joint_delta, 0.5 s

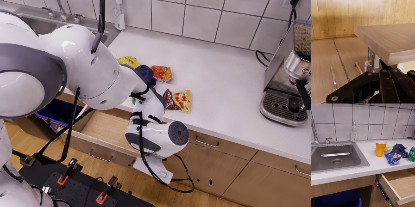R joints -17 18 -19 -144 49 143 -86, 351 -206 125, 12 35 -93, -9 93 35, 0. Camera 3 -385 942, 59 24 -77, 38 -92 0

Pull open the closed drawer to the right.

R489454460527407392551499
